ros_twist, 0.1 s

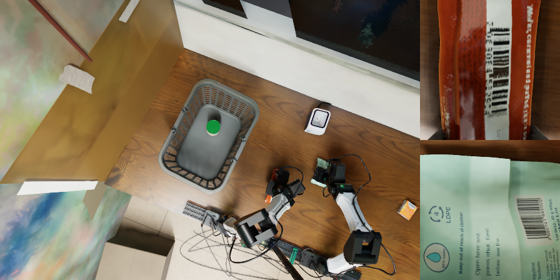R 412 -120 19, 33 1 -95, 6 -100 1, 65. L 261 78 17, 21 3 -98, 9 -100 -1, 38. Camera 180 396 1390, 13 5 -99, 37 -93 0

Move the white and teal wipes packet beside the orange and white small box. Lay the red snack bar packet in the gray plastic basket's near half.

right_twist: {linear: {x: 0.000, y: 0.000, z: 0.000}, angular: {x: 0.00, y: 0.00, z: 0.00}}
right_gripper: {position: 0.062}
left_twist: {linear: {x: 0.006, y: -0.005, z: 0.030}, angular: {x: 0.00, y: 0.00, z: 0.00}}
left_gripper: {position: 0.036}
